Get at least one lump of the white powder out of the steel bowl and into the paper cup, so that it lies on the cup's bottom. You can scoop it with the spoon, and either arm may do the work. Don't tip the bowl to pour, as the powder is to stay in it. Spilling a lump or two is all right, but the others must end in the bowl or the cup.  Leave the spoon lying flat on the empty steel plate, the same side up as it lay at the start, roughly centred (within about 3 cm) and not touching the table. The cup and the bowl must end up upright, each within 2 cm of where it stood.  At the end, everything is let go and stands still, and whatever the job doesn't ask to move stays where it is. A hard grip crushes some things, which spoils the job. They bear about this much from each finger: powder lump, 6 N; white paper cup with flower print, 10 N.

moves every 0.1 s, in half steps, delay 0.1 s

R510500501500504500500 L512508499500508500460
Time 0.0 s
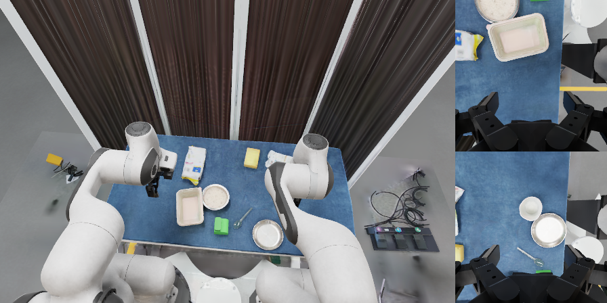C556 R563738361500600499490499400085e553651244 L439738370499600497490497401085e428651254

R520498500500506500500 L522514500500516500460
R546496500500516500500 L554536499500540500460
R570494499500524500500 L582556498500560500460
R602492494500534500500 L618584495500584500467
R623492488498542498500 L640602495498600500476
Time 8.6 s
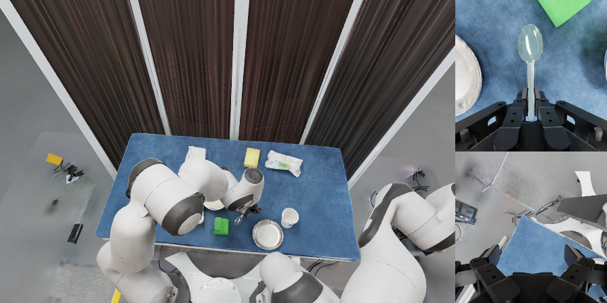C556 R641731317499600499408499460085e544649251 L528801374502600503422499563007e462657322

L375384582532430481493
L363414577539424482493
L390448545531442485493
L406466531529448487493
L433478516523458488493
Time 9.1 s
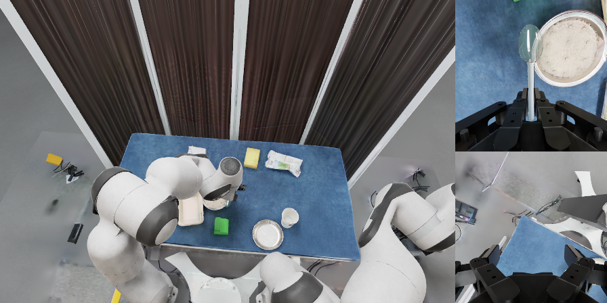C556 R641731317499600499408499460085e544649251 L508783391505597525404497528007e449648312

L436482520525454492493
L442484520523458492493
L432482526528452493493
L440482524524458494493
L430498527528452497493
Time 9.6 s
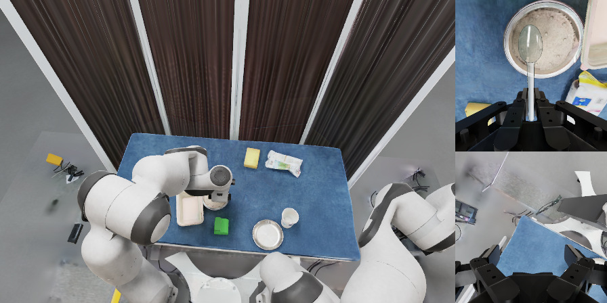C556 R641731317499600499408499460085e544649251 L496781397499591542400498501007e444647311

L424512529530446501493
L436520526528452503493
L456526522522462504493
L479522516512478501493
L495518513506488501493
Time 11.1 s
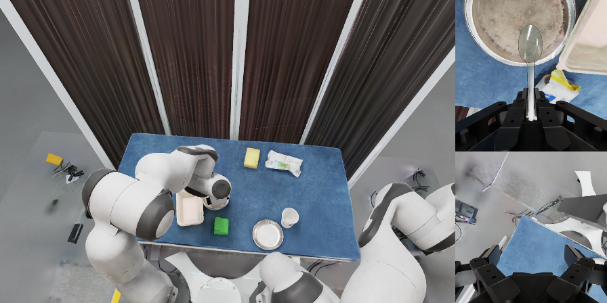C556 R641731317499600499408499460085e544649251 L483785402482582555405500470007e446648313

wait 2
L498500500
L498504500502500500493
L496512502508500501493
L494520503512500503493
L496528502513500505493
L500534500510500503493
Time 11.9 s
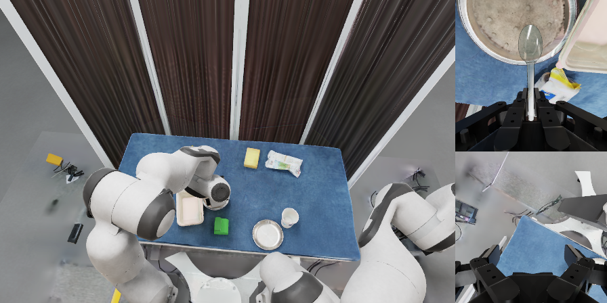C556 R641731317499600499408499460085e544649251 L482786403482579559405500470007e447648314

L504538498
L506538497
L506532495496500500493
L505524493492500499493
L507518491488500497493
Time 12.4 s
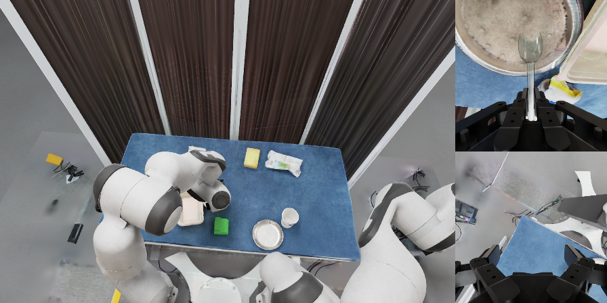C556 R641731317499600499408499460085e544649251 L482791402481577561405500470007e450650317

L509514487485500495493
L509514485479500494493
L507514485475500492493
L503514488473500492493
L499514490471502491493
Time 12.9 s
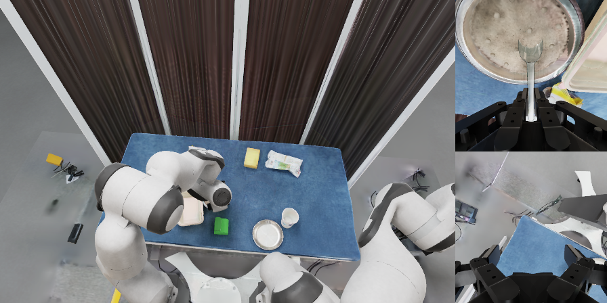C556 R641731317499600499408499460085e544649251 L484793400482581555405500469007e450651318

L499514490471502491493
L501514490473502490493
L501514490477502492493
L503512490481504494493
L503510490487504495493
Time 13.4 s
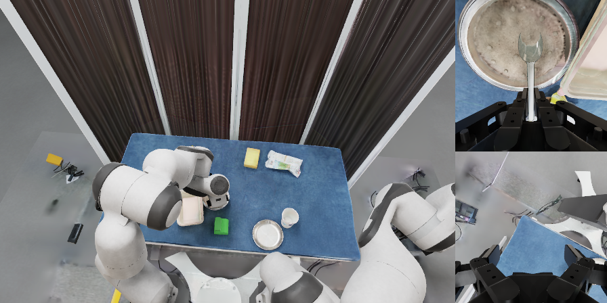C556 R641731317499600499408499460085e544649251 L484795399485589544405499468007e449651320

L503506492491504495493
L503504492493502495493
L503504492493502495493
L501504492493502495493
L499504494494502497493
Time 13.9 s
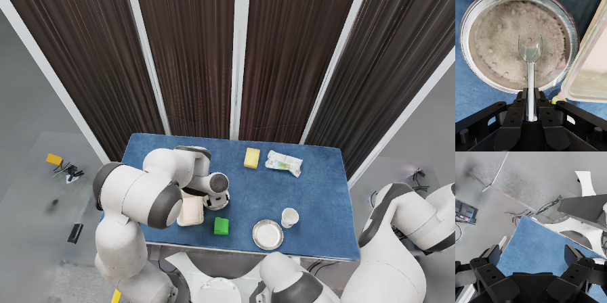C556 R641731317499600499408499460085e544649251 L484795398486590541405499469007e449651320

L497502494
hold
hold
hold
hold
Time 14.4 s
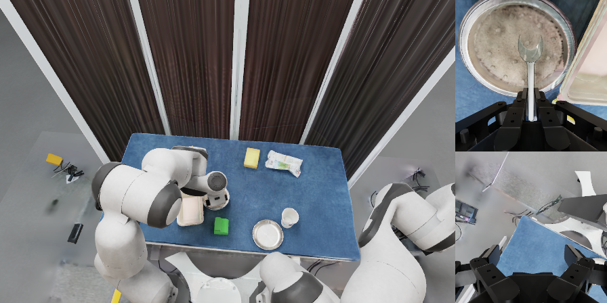C556 R641731317499600499408499460085e544649251 L484796398487591539405500470007e449651321

hold
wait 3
L498498502498500500493
L498496504494500499493
L498496504490500497493
L497496506483500494493
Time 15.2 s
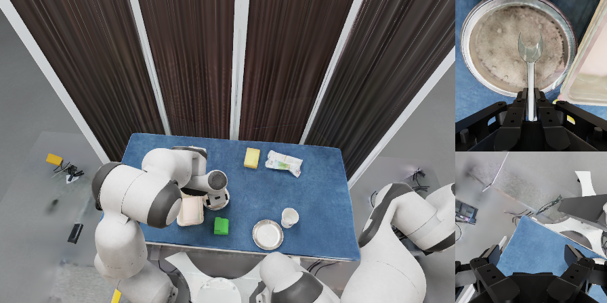C556 R641731317499600499408499460085e544649251 L484796398488592537405499470007e449651321

L497494508477502492493
L495488509475502490493
L495480509473502490493
L498464504477502492493
L504450502482502496493
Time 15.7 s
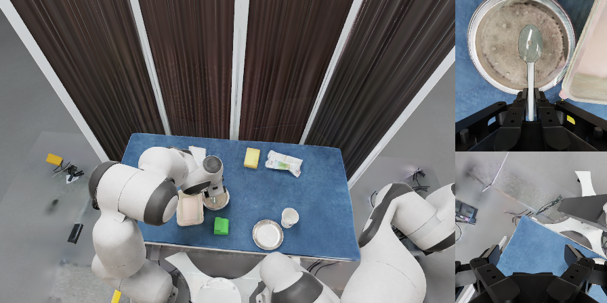C556 R641731317499600499408499460085e544649251 L484795399494597522405501469007e446651321

L524428494488502499493
L541412488492500501493
L562412480
L574416475500498504493
L586438470
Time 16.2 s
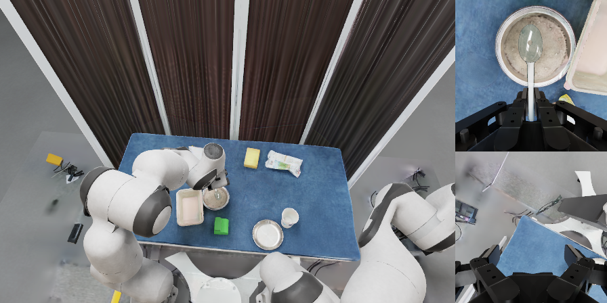C556 R641731317499600499408499460085e544649251 L490783399497599516405502469007e444648315

L593458467501494506493
L599476467501492506493
L601488468501490506493
L604496472503490506493
L604502478503490506493
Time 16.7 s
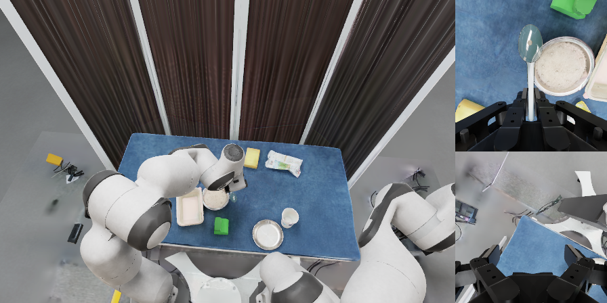C556 R641731317499600499408499460085e544649251 L508776392497598517405502468007e446647310

L605506482503490506493
L605508484503490506493
L607508486503490508493
L609506486503490508493
L611506486503492508493
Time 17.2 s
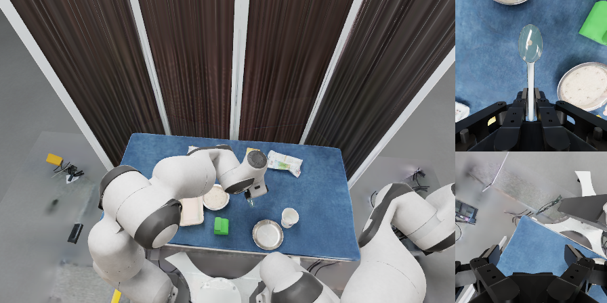C556 R641731317499600499408499460085e544649251 L526775386496598518406502465007e452649313

L611506486505492506493
L609506486505490508493
L609508486505490508493
L611508486505490508493
L613510485505490506493
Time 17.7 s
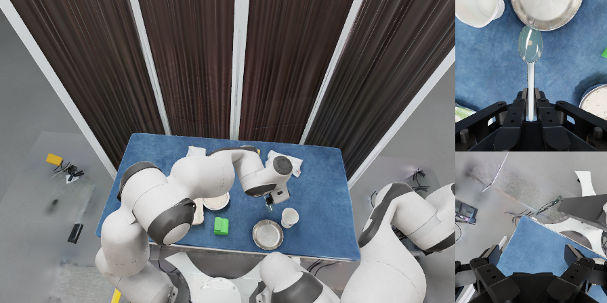C556 R641731317499600499408499460085e544649251 L546775380494598518407502462007e461654317

L606514490505490506493
L596516493507490507493
L574516499507492507493
L557516503507492507493
L535512509507494505493
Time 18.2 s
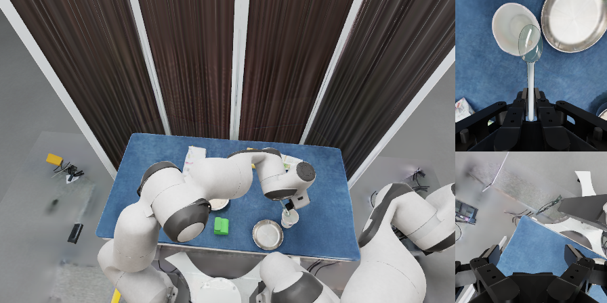C556 R641731317499600499408499460085e544649251 L562776376493598518408501460007e469659321

L519508512507494505493
L509504515507494505493
L505502514507494505493
L505500512507496505493
L505502512507496505493
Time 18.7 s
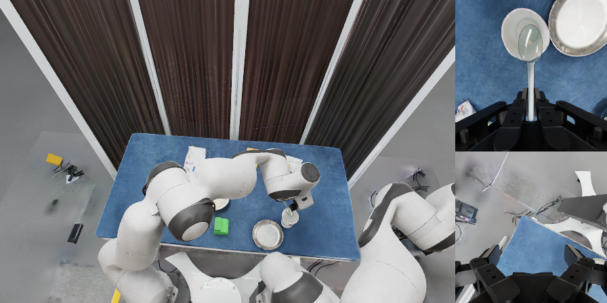C556 R641731317499600499408499460085e544649251 L565777376493598518409501459007e472662322

L507502507504496504493
L506504503
L504504502
hold
hold
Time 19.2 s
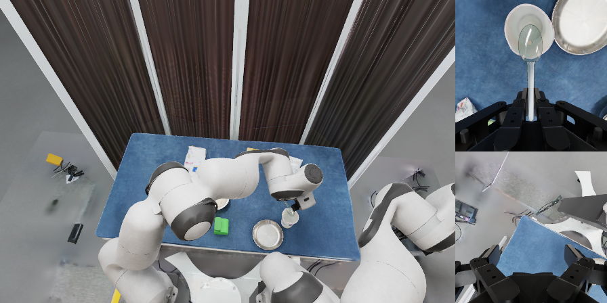C556 R641731317499600499408499460085e544649251 L566777377491597520409500458007e473663323

L498498502
L498496500
L498496498
L498498498
L498498498
L498498498
L498498498
L498498498
L498498498
L498498498
L498498498
L498498498
L498498498
L498498498
L498500496502502502493
L498500496504502504493
L499506494511500505493
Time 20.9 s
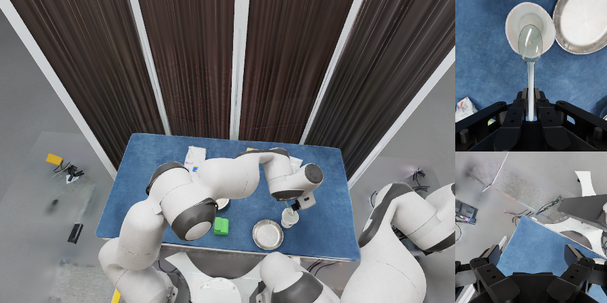C556 R641731317499600499408499460085e544649251 L566777377490597521409500458007e473663323

L499510494517500508493
L501512492523498510493
L501516490527498512493
L505516489529496513493
L505516489531496513493
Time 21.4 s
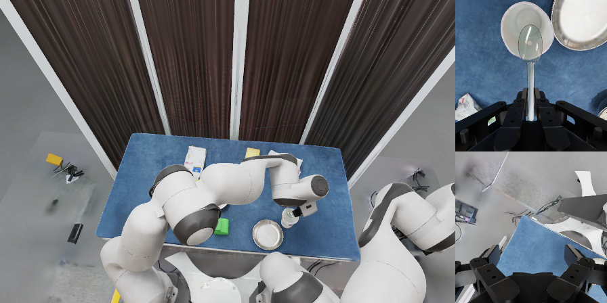C556 R641731317499600499408499460085e544649251 L566778375485594532409499459007e476663320

L509516491531496513493
L511516493533496513493
L514516495533496513493
L518516496533498513493
L520516496533498513493
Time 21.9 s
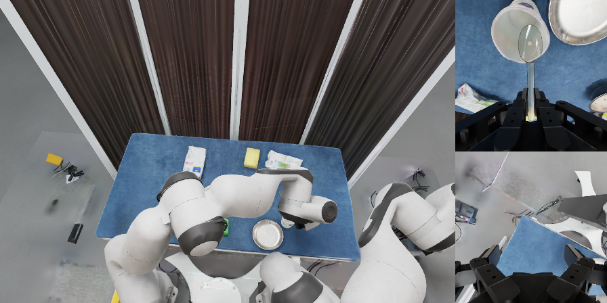C556 R641731317499600499408499460085e544649251 L565778372477583550409499459007e480664314

L522516498533498513493
L522516498533496513493
L522518498531496511493
L520518500525496510493
L520518504519498506493
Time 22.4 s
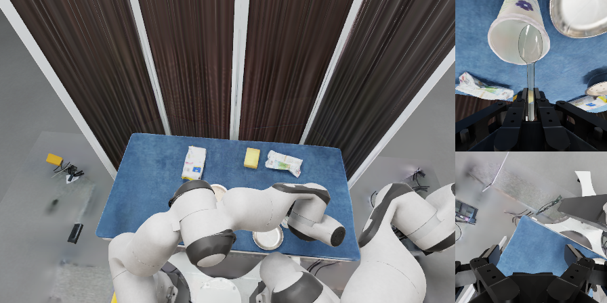C556 R641731317499600499408499460085e544649251 L566778369469569565409499459007e486668310

L517516508512498503493
L515516511508498499493
L513514511
L511514509
L511514507
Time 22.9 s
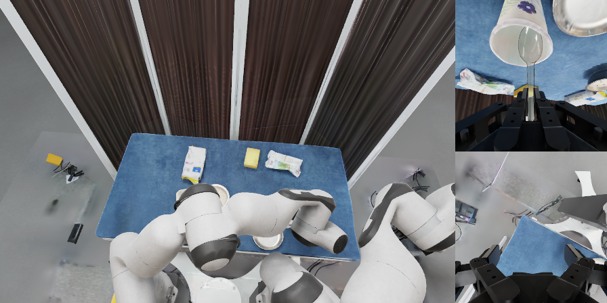C556 R641731317499600499408499460085e544649251 L567778369468565569409499459007e489670309

L511514505
L508512503
L506508501
hold
hold
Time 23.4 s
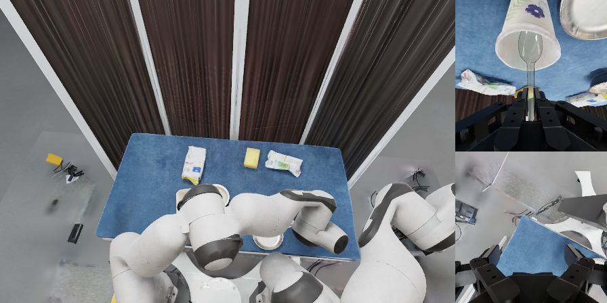C556 R641731317499600499408499460085e544649251 L568781370468564570409500458007e491672309

L498494500
L498496500
L496496498
L496498498
L496498498
L496498498
L496498498
L496498498
L496498498
L496498498
L496498498
L496498498
L496498498
L498496498
hold
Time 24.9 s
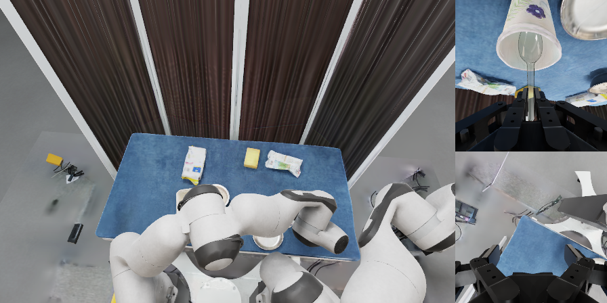C556 R641731317499600499408499460085e544649251 L569780370468564570409500458007e491672309

hold
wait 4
L500498502
L500492502
L499476506496500498493
L497462508494500499493
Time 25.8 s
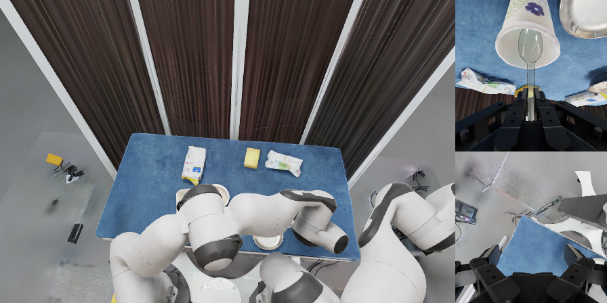C556 R641731317499600499408499460085e544649251 L568779370468564570409500458007e490671309

L493446515488500497493
L488436519483498494493
L476448524462494483493
L468464525443492473493
L448494499439474468493
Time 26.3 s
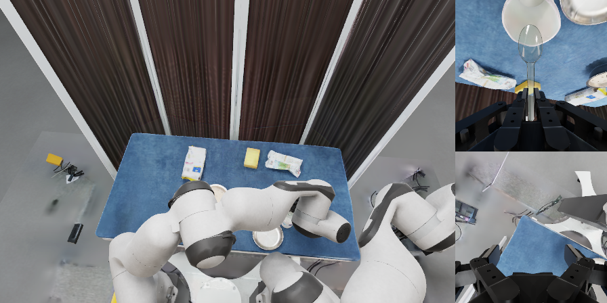C556 R641731317499600499408499460085e544649251 L568770373470571563410500456007e485666310

L429514476442458465493
L420536437453442466493
L421548409461436468493
L423556391467430467493
L425558385473426464493
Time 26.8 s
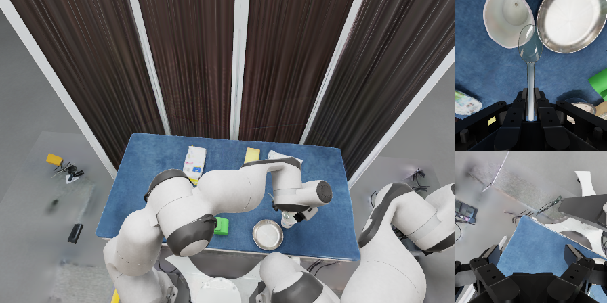C556 R641731317499600499408499460085e544649251 L554774368473592528428499431007e473659313

L427578386476426462493
L429596390480426462493
L447608423487446473493
L467612453494466482493
L490588479497482490493
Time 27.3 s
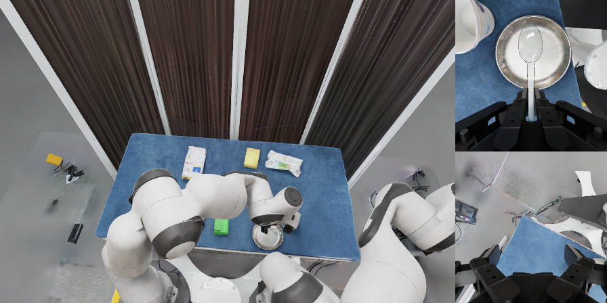C556 R641731317499600499408499460085e544649251 L542791349484599506460499408007e466654311

L508568495499490492493
L515542509499494494493
L517526512502494496493
L517514514502496496493
L517510514
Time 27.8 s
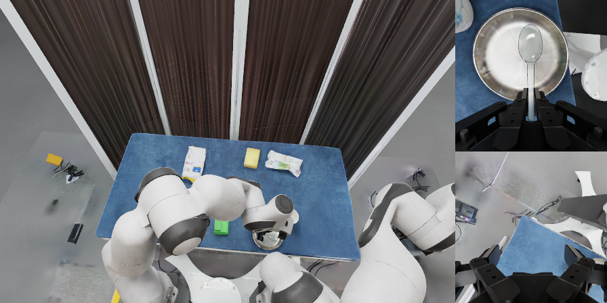C556 R641731317499600499408499460085e544649251 L540800345486599504464499407007e469656314

L517510512
L517510512
L515510511
L513508509
L509506507
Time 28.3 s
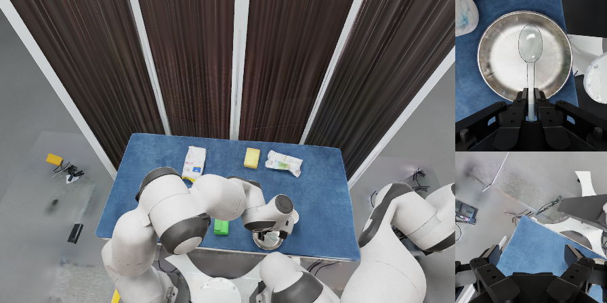C556 R641731317499600499408499460085e544649251 L541800346488599505465500406007e469657314

L504504504
hold
hold
hold
L500496498
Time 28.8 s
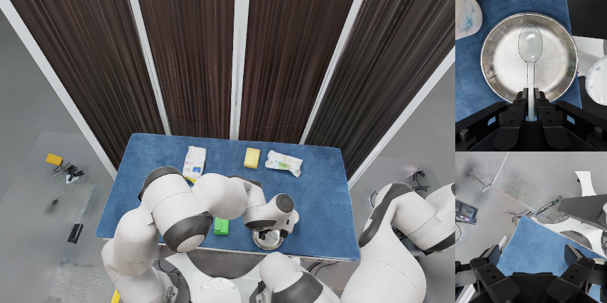C556 R641731317499600499408499460085e544649251 L542801347488599505466500406007e471658315

L500496498
L500496498
L500498498
L500498496
L498498498
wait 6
L498504500
L498510500
L498518500
L500528500
L500530500
L502530502
L502524502498498500520
L502518504500498500520
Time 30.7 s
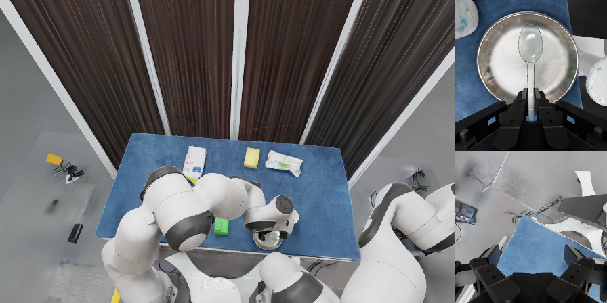C556 R641731317499600499408499460085e544649251 L542803347488599505465500406008e471658316

L503514506500500500520
L505512506500500500511
L505512506
L505510506
L504508504
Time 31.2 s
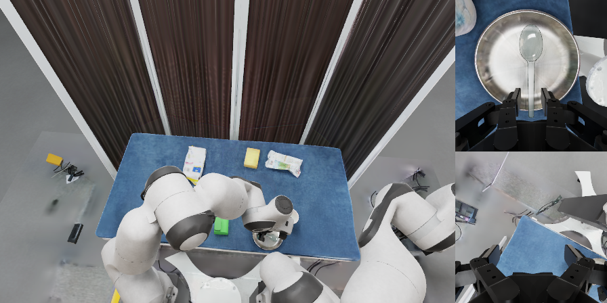C556 R641731317499600499408499460085e544649251 L541804347487599504466500406028e472659316

L506506501
L504502500
hold
hold
hold
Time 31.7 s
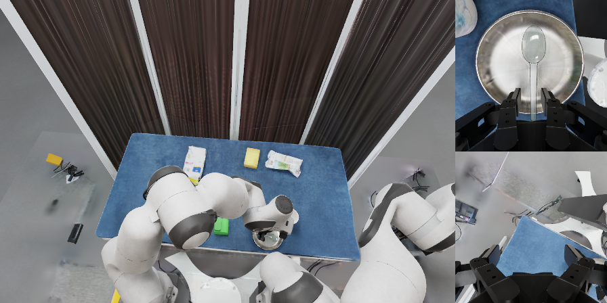C556 R641731317499600499408499460085e544649251 L542806348488599504466500406028e473660317

L500490500
L498482500
L498456502
L496432504
L498398516498500500540
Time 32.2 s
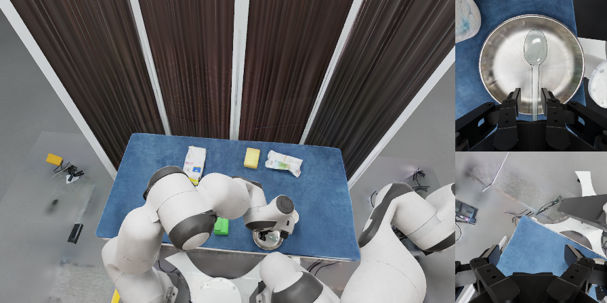C556 R641731317499600499408499460085e544649251 L543804348488599505466501406028e472659316

L496374526498500502540
L500366540496500502540
L499368548496500502540
L495396537494500503536
L494422523494502503527
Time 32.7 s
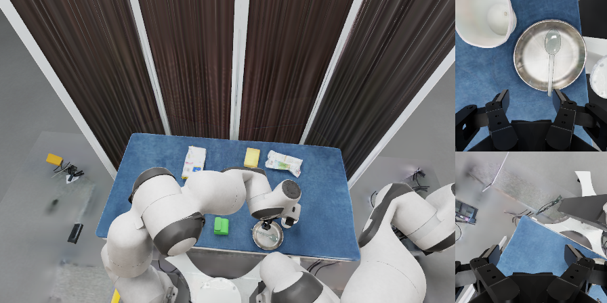C556 R641731317499600499408499460085e544649251 L546785357488599507466503406062e466654312

L490456503492502503518
L489476491492502503509
L489488485492502503500
L488490483492500501500
L489490485492500501500
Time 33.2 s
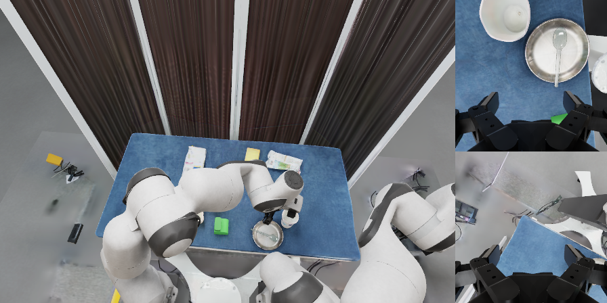C556 R641731317499600499408499460085e544649251 L546779360488599508466503406085e463653311

L489490485492500501500
L487490489494502503500
L489490493
L493492495
L496496496
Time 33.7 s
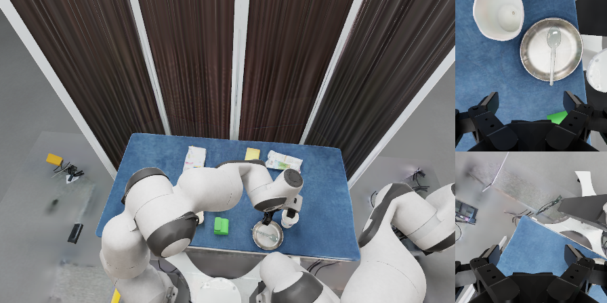C556 R641731317499600499408499460085e544649251 L545778359487599504466500406085e462652311

hold
L498502498
L498504498
hold
hold
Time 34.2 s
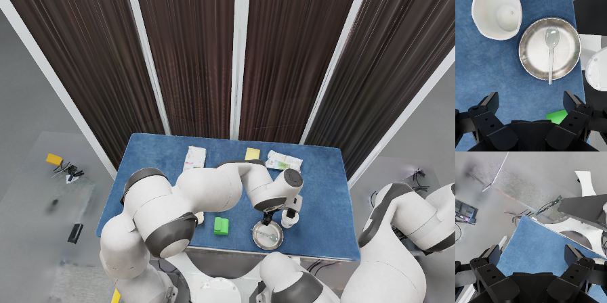C556 R641731317499600499408499460085e544649251 L545777358487599504465499406085e462652311

hold
hold
hold
hold
hold
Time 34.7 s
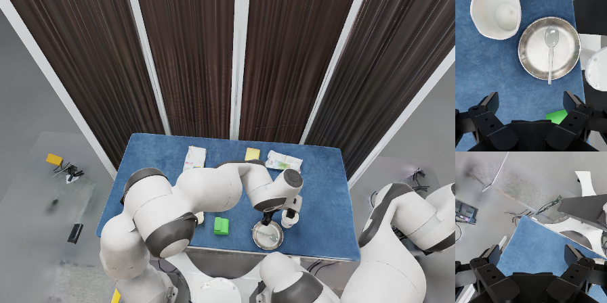C556 R641731317499600499408499460085e544649251 L545777358487599504465499406085e462652311

hold
hold
hold
hold
hold
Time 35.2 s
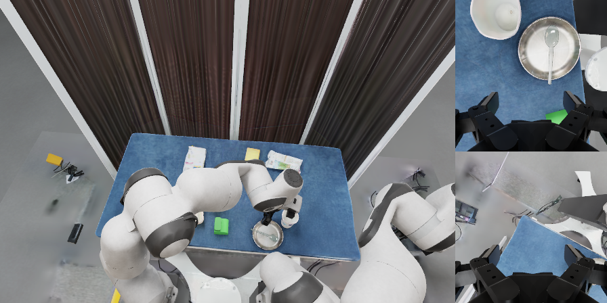C556 R641731317499600499408499460085e544649251 L545777358487599504465499406085e462652311

hold
hold
hold
hold
hold
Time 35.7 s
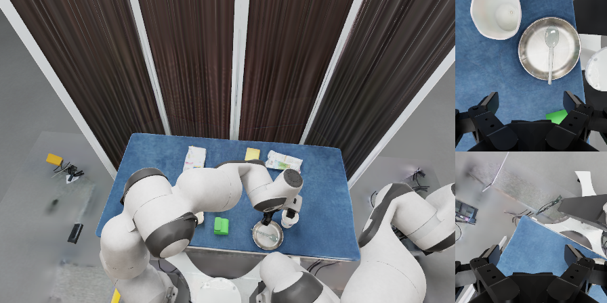C556 R641731317499600499408499460085e544649251 L545777358487599504465499406085e462652311

done
